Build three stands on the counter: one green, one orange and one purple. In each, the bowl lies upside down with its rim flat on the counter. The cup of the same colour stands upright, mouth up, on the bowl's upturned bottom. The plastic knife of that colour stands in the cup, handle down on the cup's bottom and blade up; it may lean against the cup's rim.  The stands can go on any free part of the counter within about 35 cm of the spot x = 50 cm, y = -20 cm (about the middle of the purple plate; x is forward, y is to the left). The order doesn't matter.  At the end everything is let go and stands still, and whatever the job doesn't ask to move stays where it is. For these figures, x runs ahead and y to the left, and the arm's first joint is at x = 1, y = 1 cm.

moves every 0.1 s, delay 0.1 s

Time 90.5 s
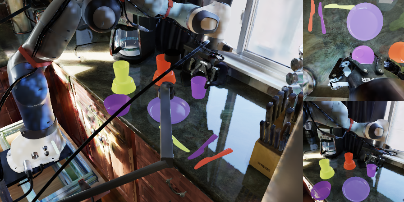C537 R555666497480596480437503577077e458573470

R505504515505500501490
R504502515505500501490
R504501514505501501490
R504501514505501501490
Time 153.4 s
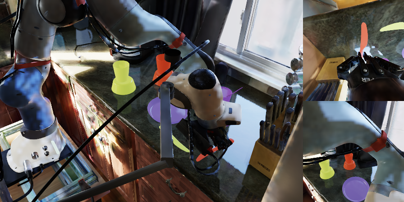C537 R562674414530593520449498586016e447555436

hold
hold
hold
hold
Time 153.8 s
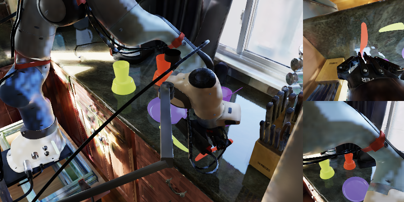C537 R562674414529594519450498586016e447555437

hold
hold
hold
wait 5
R490490509505506502490
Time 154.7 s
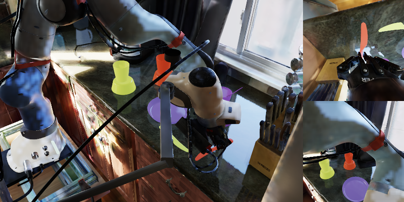C537 R562674414529594519450498587016e446554437

R480479518509513504490
R471473527512517505490
R464471532513519506490
R466477529511516505490
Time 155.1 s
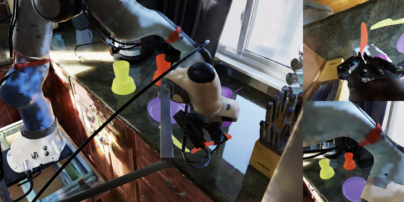C537 R559669419528593523460489591016e443552438

R465480530511516505490
R465482532511517506490
R469486528510515505490
R469485531510515506490
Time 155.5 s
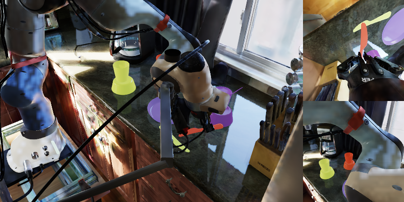C537 R551663427526592529476477594016e434546438

R468483533511516506490
R472485528510514506490
R472484531511515506490
R472483534511517507490
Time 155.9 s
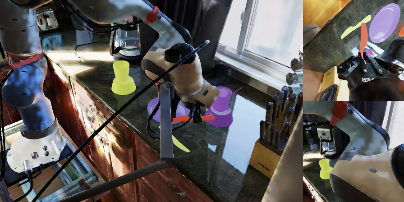C537 R543659436524591534492467594016e426543439

R476486530510515506490
R475485534510516506490
R475484537511516507490
R478486534510515506490
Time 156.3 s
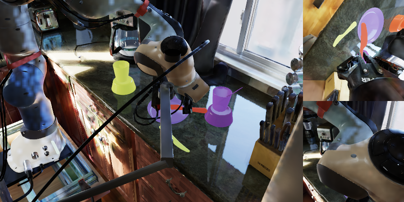C537 R537655445522590538508459591016e419540439

R478484537511515507490
R478483539512517508490
R481485534511515507490
R481485536511515507490
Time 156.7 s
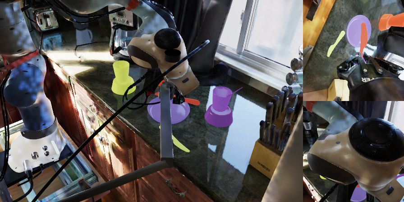C537 R531650455521588543525452584016e412539439

R480484539512516508490
R483486535510515508490
R483485537510515509490
R483485540511516510490
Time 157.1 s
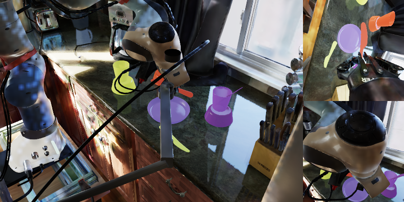C537 R526646465519585549540448576016e407538438

R485487535510514508490
R485487538511515509490
R485486540511516510490
R488488535510514509490
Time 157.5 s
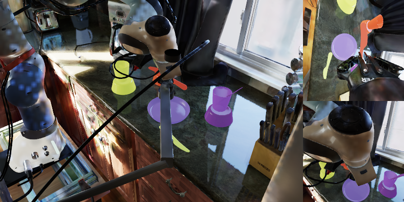C537 R522642476518583553554447565016e403537439

R488487538510515510490
R488486541511516512490
R490488536510514510490
R490488538510514511490
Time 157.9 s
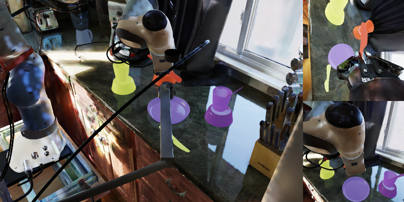C537 R519639487516580558568448552016e400537439

R491488541511515512490
R493490536509514511490
R494489539510514512490
R496488542510515513490
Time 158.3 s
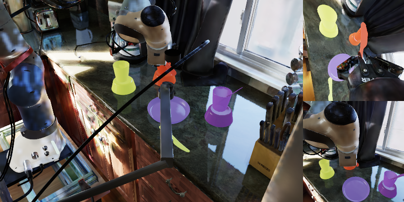C537 R516636498514577563579453539016e399537440

R499488537509514511490
R501488540509514512490
R503489543510515514490
R505491538509513512490
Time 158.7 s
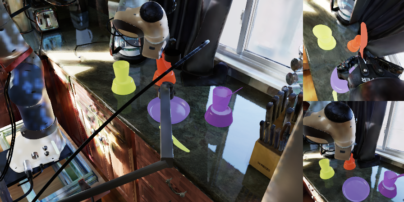C537 R513632509512573567589461526016e399537441

R508493541509514513490
R510495544509514515490
R511497540508513513490
R513500542508513514490
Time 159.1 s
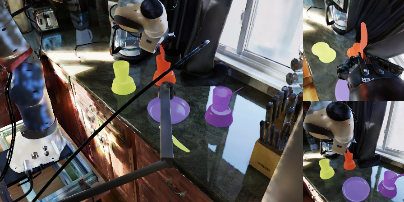C537 R511628521510569571595472513016e400537442

R514501541508513513490
R515502539507513513490
R515503530506511510490
R516506526505510508490
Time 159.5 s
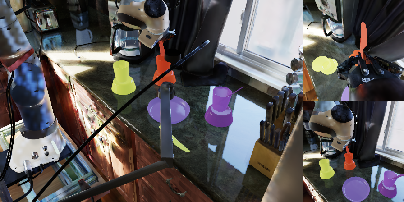C537 R512627533508566575599486502016e405538445

R516508522505509507490
R515509520504509507490
R514510518503508507490
R513509516503508506490
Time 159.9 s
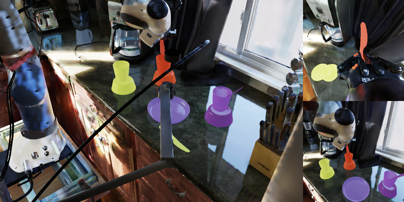C537 R513628537507564577600492498016e408538447

R513508515503507505490
R513508515503507504490
R513508515503507504490
R512507513503507504490
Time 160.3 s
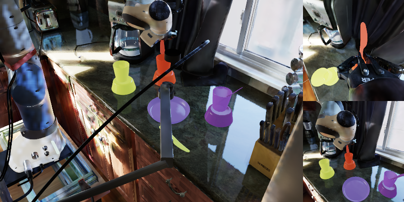C537 R514629540506563578600497494016e411539448

R511507510502506503490
R511506507501505502490
R511505506501505501490
R510505505501504500490
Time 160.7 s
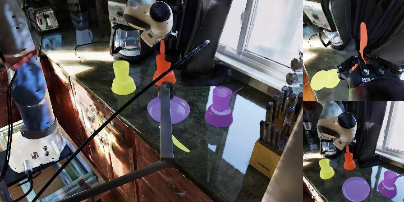C537 R514630542506562578600499493016e412539449

R510505505501504500490
R508505504501503500490
R505504503
R503502501
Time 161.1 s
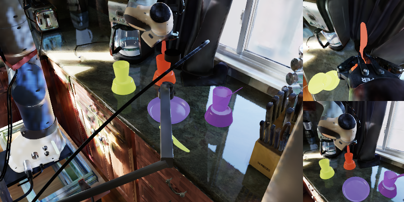C537 R516631543508561578599500490016e413539450

hold
hold
hold
hold
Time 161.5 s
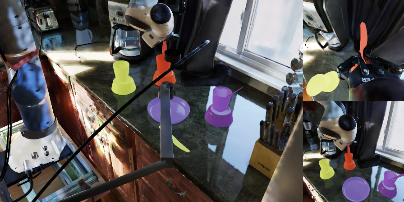C537 R517631543509561579599500489016e414540450

hold
hold
hold
hold
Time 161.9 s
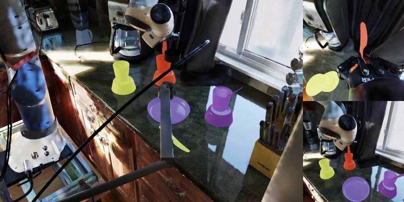C537 R517631543509561579599500489016e414540450

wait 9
R499512499
R499524499
R500536498
R503544499
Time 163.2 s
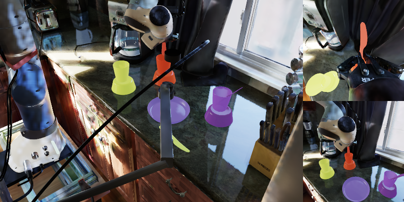C537 R516633543509561579599500489016e415540450

R505547500
R506548501
R506541503
R506535503
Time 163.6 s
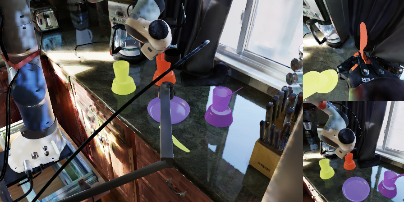C537 R515645541509561579599500489016e419541453

R506522504
R506513504
R506506505499501500514
R506503505499501500513
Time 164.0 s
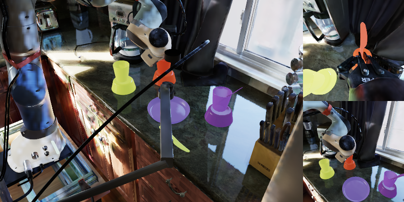C537 R515651541508561579599500490016e423543454

R506503505499501500513
R506503506
R505503506
R504503505
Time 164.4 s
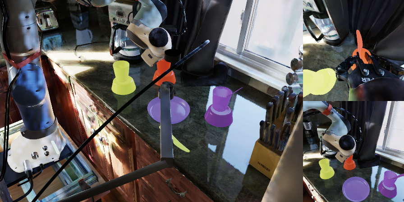C537 R516651541509561579599499489029e423543454

R503503503
R502502502
hold
hold
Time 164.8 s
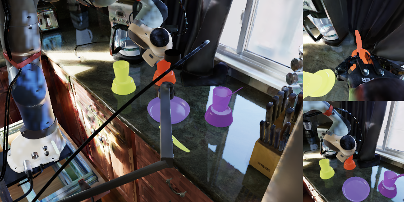C537 R517652542509561578599500489029e424543455

hold
R498492491
R497484483
R495465469
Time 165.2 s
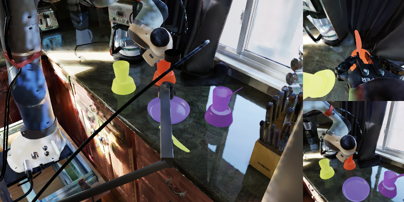C537 R517652543509561578599500488029e424543455

R492448457
R489452448498496499500
R485463442495493499500
R484478441493491499500
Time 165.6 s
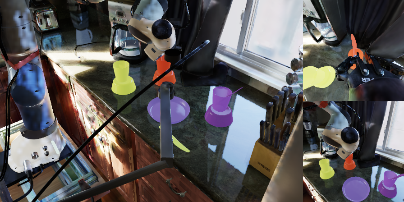C537 R520641533511562577599498488029e418541451

R483491455494492500500
R485498456494492500504
R485503455493491500500
R487504449492489499500
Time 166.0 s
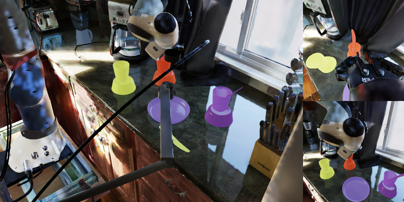C537 R520637520508567574600495494032e413539446

R487502457494491500500
R488503456494490499500
R488506455493489498500
R489508451492488498500
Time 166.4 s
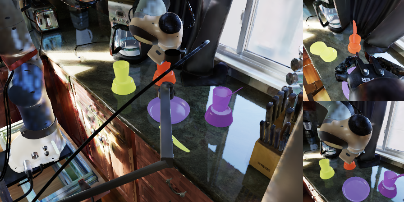C537 R520639508504572569600494500033e412539444

R489506460495490499500
R490508459495489499506
R490510458494488499506
R491514453493487499500
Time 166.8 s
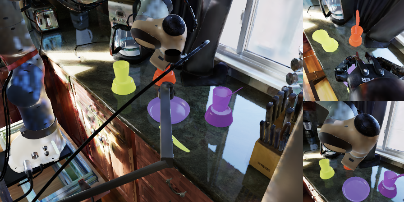C537 R520642496501577564599492507037e412539443

R492512462494489499500
R494515461495489500500
R495518460494488500500
R495522455493487500500
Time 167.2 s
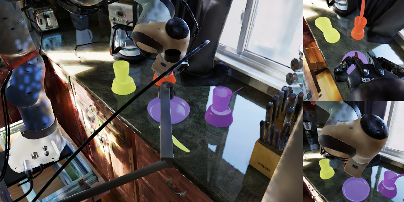C537 R520646485499581559598490515039e414539442

R495518463495489501500
R495520463495489501500
R495522461494488501500
R495525457493486501500
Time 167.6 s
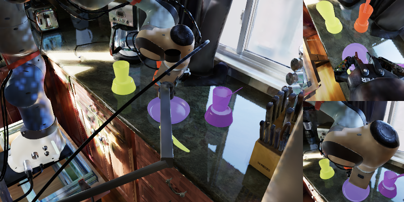C537 R520652475496585553597490523039e417540441

R495520465495488501500
R495521464495488502500
R494524463495488502500
R494527459494486502500
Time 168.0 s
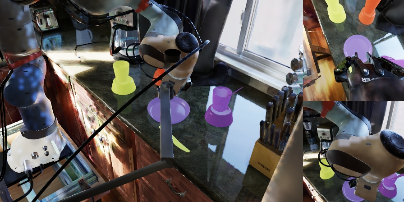C537 R521658465493588547595491531039e422541441

R494522466495488502500
R495524465495488502500
R495527464495488502500
R496529462494487502500
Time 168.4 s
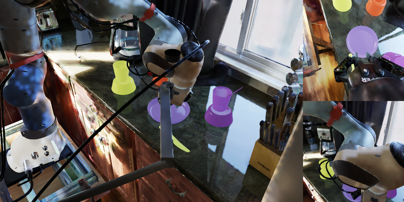C537 R521666456489590541592493540039e427543441

R496526467495489501500
R497524470495490501500
R497521474496490501500
R497519476496491501500
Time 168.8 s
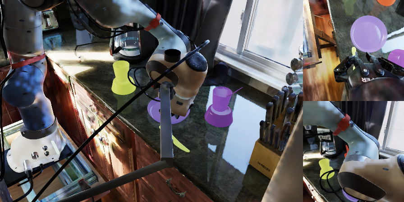C537 R521673448485592536588496547039e432545441

R497517477497492501500
R496514479497492501500
R496512481497493501500
R496510483498493501500
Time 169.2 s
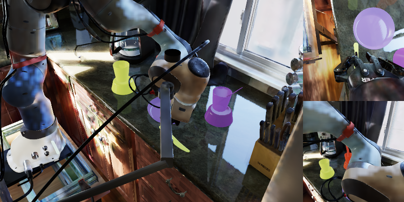C537 R522678444483593532586498551039e436547441

R496509484498494501500
R495508484498494501500
R495508484498494501500
R495506486498495501500
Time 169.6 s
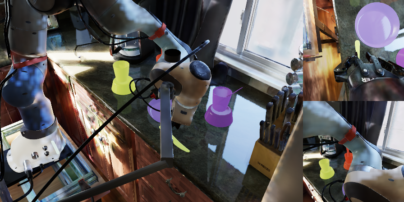C537 R522680442482594530585499553039e438548441

R495504488499495501500
R495502489499496501500
R494501490499496501500
R494501490499496501500
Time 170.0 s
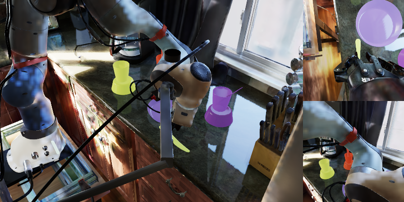C537 R522681441482594530584499554039e439549441

R494501490500496501500
R494501492500497501500
R495500495
R495500499
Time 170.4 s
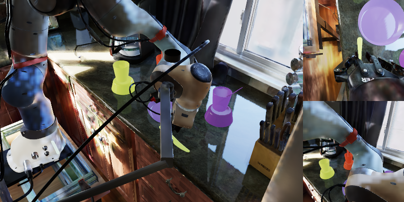C537 R522682439481594528583500556039e439549441

R496499502
R497499502
R498499502
R499499501
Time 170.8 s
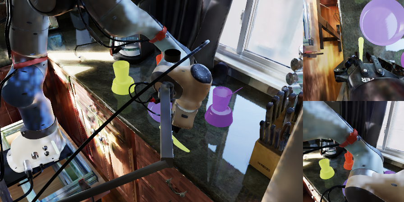C537 R521682438480594528582500557039e439549441

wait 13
R501500501
R502502501
R502503502
R503505502
R503506502
R503508502
R503509501
R503511501
R503512501
R503513501
R504513502
